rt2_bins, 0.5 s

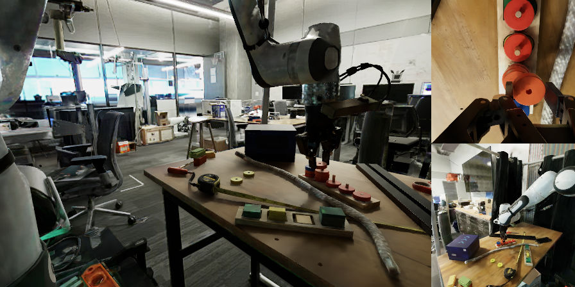R 668 -26 69, 11 -3 -99, -92 37 -11, 36. Camera 62 -300 259, 63 75 -21, 76 -65 -2

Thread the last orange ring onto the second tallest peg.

0 128 128 128 128 128 128 254
